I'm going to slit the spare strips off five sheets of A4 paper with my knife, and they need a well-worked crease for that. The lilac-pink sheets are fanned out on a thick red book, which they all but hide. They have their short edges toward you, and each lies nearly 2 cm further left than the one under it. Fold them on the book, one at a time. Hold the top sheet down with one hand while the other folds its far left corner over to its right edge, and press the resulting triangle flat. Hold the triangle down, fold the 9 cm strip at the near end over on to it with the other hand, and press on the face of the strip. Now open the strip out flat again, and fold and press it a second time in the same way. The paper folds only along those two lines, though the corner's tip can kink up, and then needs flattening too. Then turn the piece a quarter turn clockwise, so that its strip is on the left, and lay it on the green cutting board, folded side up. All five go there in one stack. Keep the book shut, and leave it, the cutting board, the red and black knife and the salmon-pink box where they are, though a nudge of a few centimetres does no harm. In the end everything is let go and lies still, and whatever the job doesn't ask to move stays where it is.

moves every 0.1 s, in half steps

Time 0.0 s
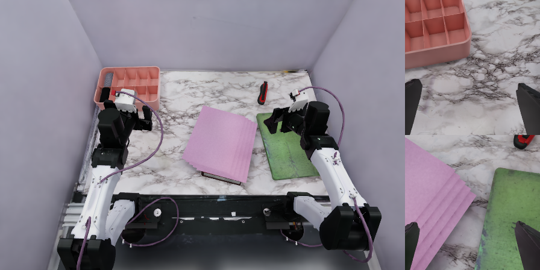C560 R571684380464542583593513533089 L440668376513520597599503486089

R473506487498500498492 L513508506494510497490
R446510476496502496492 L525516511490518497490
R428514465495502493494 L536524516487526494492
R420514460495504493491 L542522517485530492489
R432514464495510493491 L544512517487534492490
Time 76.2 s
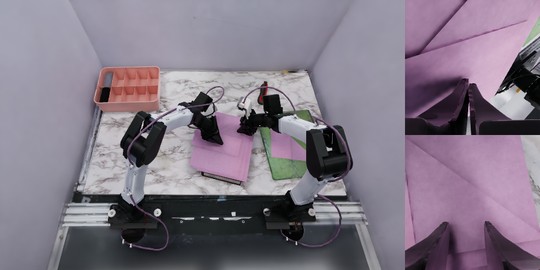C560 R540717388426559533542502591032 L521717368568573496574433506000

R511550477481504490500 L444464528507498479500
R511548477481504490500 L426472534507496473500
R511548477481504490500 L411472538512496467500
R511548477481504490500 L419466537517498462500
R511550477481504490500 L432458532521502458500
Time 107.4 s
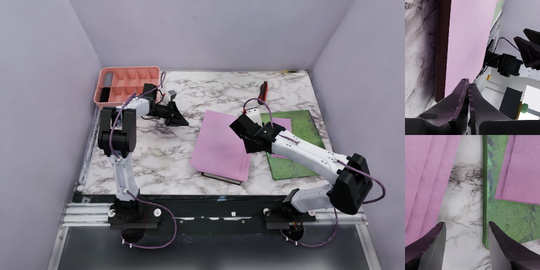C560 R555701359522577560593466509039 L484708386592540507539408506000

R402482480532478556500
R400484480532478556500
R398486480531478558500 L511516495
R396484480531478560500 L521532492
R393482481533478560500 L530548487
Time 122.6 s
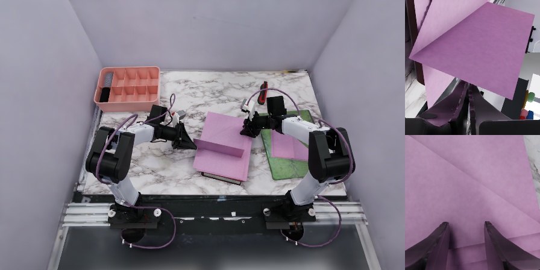C560 R543717386426559531540503591032 L493709358592539501539408501000

R512548481485504490500 L528494570497490512500
R512548481485504490500 L531518566495488511500
R512550481485504490500 L537530563497490512500
R512550481485504490500 L557524547501488522500
R512548481485504490500 L576514537506488531500
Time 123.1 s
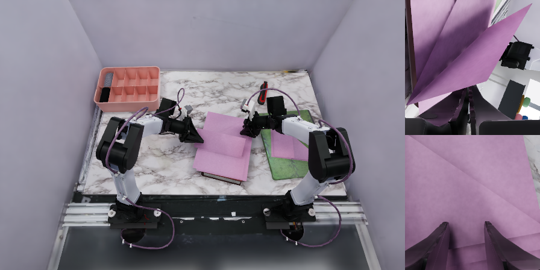C560 R543717386426559531540503591032 L500711367590544501544410507000

R512548481485504490500 L563502532511490527500
R512550481485504490500 L563502530510488531500
R512548481485504490500 L561514529506484539500
R512550481485504490500 L543520529502482534500
R512548481485504490500 L556518521504484539500
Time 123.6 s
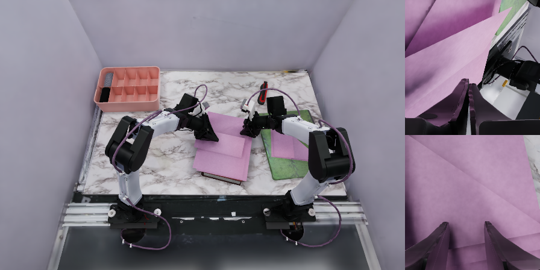C560 R543717386426559531540503591032 L516710368582557503557418502000

R512548481485504490500 L556520521503482543500
R512550481485504490500 L543516527504482537500
R512550481485504490500 L523532525501486528500
R512548481485504490500 L494550519495486524500
R512548481485504490500 L483560524494486519500
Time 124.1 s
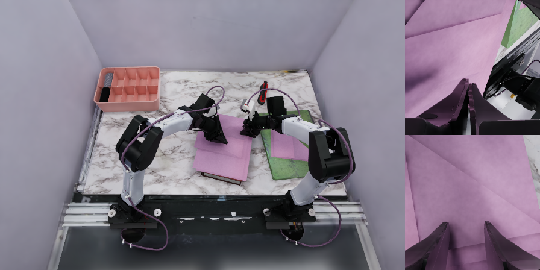C560 R543717386426559531540503591032 L525714367571570503570429504000

R512548481485504490500 L485552526496488516500
R512548481485504490500 L481544522498490516500
R512548481485504490500 L476540519500490518500
R512550481485504490500 L472538517502490520500
R512550481485504490500 L472538517502490520500
R512550481485504490500 L468544514499490522500
R512550481485504490500 L466550512499490524500
R512548481485504490500 L463554510497490526500
R512548481485504490500 L461560509497490528500
R512550481485504490500 L457564507497490530500
R512548481485504490500 L455570507494490532500
R512548481485504490500 L453572505494490532500
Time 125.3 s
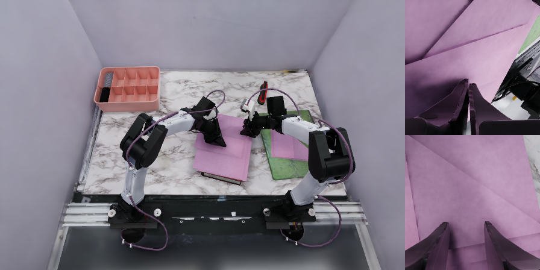C560 R543717386426559531540503591032 L524719366568573501573432508000

R512550481485504490500 L453572505496490532500
R512548481485504490500 L453572505496490532500
R512548481485504490500 L453572505496490532500
R512548481485504490500 L453572505496490532500
R512548481485504490500 L453572505496490532500
R512548481485504490500 L453572505496490532500
R512548481485504490500 L453572505496490532500
R512548481485504490500 L453572505496490532500
R512548481485504490500 L475532503498494516500
R512548481485504490500 L500492500500500500500
R512550481485504490500 L500474500
R512548481485504490500 L498458502
R512548481485504490500 L468458516503498492500
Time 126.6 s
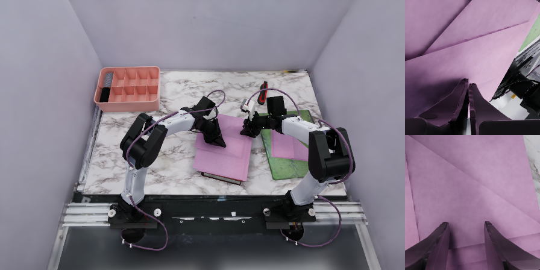C560 R543717386426559531540503591032 L524719366568573499573432509000

R512548481485504490500 L442460529506498481500
R512548481485504490500 L425462538511498471500
R512550479485504490500 L410464544516498466500
R512548481485504490500 L416460545521500462500
R512550479483504490500 L429458538523504460500
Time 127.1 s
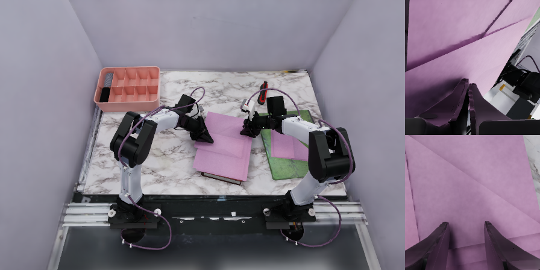C560 R543717386426559531540503591032 L509718371577563500563424516000

R512550481485504490500 L427456538525506459500
R512548481485504490500 L425458538525506459500
R512548481485504490500 L425460536525506461500
R512548481485504490500 L424478531522506466500
R512550481485504490500 L425498525519506474500
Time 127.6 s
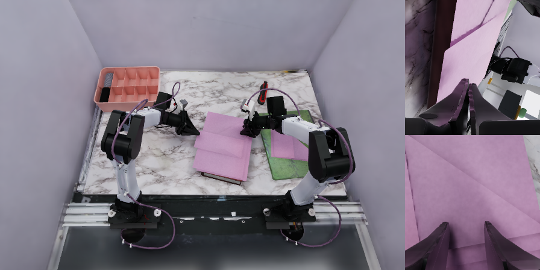C560 R543717386426559531540503591032 L495714379589545506544411510000

R512548481485504490500 L429516518514508480500
R512548481485504490500 L453544507510506487500
R512548481485504490500 L478556499507506493500
R512548481485504490500 L500556496508506497500
R512550479485504490500 L509558495508504497500
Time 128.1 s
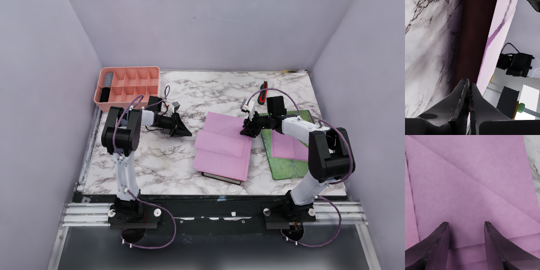C560 R543717386426559531540503591032 L487721380592539506539408509000

R512548481485504490500 L533544490508504499500
R512548481485504490500 L558530485508504499500
R512548481485504490500 L553510492506502499500
R512548481485504490500 L534502504508498499500
R512548481485504490500 L506498517506492503500
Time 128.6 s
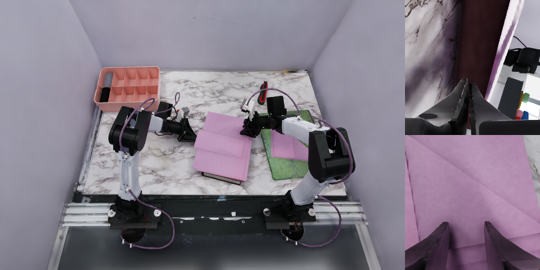C560 R543717386426559531540503591032 L497725376593537501536407504000

R512550481485504490500 L490498519504490504500
R512548481485504490500 L488490515504492504500
R512548481485504490500 L488480513504492504500
R512548481485504490500 L488466513504492504500
R512548481485504490500 L488452513504492504500
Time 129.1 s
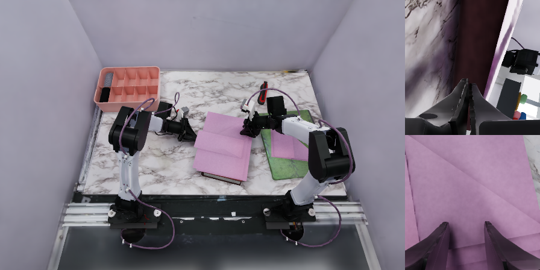C560 R543717386426559531540503591032 L497725376593537501536407506000

R512548481485504490500 L491434505505492505500
R512548481485504490500 L496422498507492505500
R512550479483504490500 L496420483507492505500
R512550479483504490500 L498424464506494503500
R512548479485504490500 L494444447503496506500
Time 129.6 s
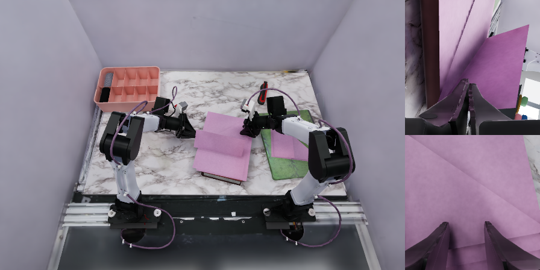C560 R543717386426559531540503592032 L496713374593536504536407504000

R512550479485504490500 L495458437501496508500
R512550479485504490500 L490476434501498508500
R512550479483504490500 L482490433501498510500
R512550479483504490500 L477508435501498510500
R512548479485504490500 L477522435503498510500
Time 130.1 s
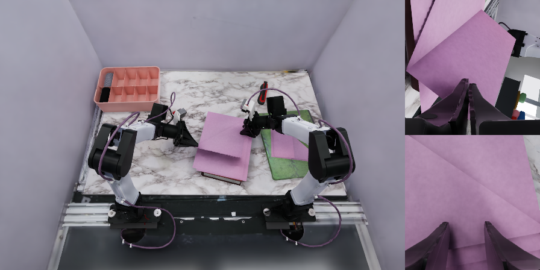C560 R543717386426559531540503592032 L494708359593538502537407506000

R512548479485504490500 L477538439505500511500
R512548479485504490500 L478548447509500509500
R512550479483504490500 L480552467513500508500
R512550479483504490500 L480552484515498506500
R512548481485504490500 L460530511518498504500
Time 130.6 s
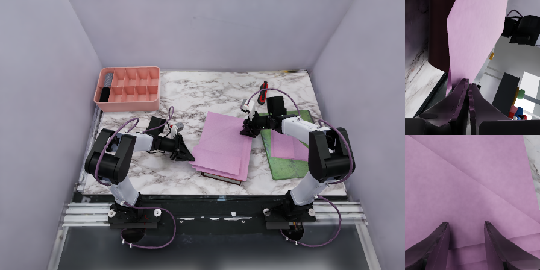C560 R543717386426559531540503592032 L491716348592540499540409508000

R512548479485504490500 L447516526518498504500
R512550479483504490500 L434508533512498503500
R512550479483504490500 L451498524510500501500
R512548481485504490500 L469508510506504501500
R512548479485504490500 L480520498504506500500
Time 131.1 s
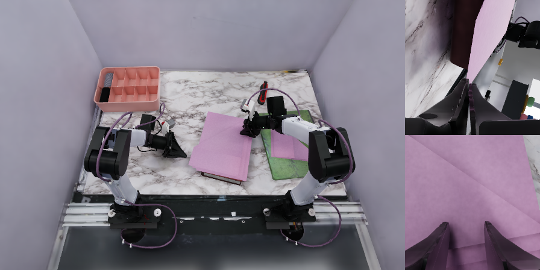C560 R543717386426559531540503592032 L482719353591542503542409505000

R512548479485504490500 L484522498
R512548479483504490500 L489520505
R512550479483504490500 L495514507506502499500
R512548481485504490500 L499514508506500497500
R512548479485504490500 L499516508506500497500
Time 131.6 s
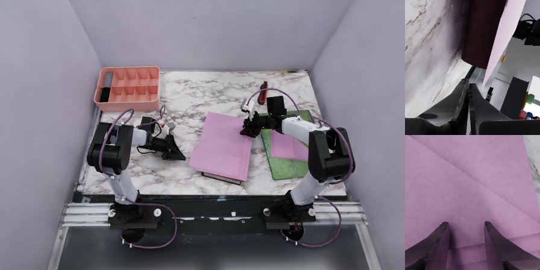C560 R543717386426559531540503592032 L481723352591542501542410506000

R512550479483504490500 L501516506506500497500
R512548479483504490500 L502518500
R512548479483504490500 L500514498
R512548479485504490500 L498510498
R512548479485504490500 L498504500
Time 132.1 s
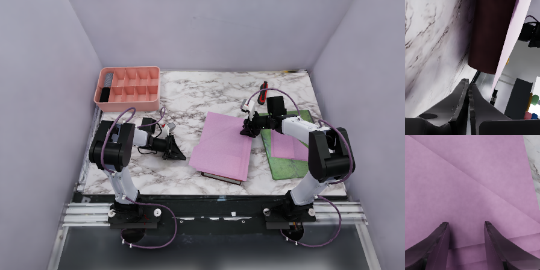C560 R543717386426559531540503592032 L482725353591542503542409503000

R512550479483504490500 L498502498
R512550479483504490500 L498502496
R512548479483504490500 L498502496
R512548479483504490500 L498504496
R512550479483504490500 L500502496
